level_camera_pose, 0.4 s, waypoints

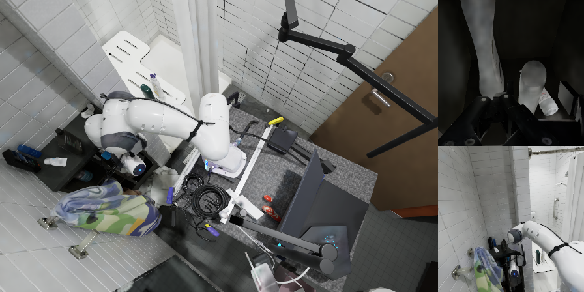R -617 1318 464, -66 51 56, 65 1 76, 56. Camera 1267, 0 94 33, 100 0 0
R346829366434551556565501576056

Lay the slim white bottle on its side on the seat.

R341836369434551555564500577016
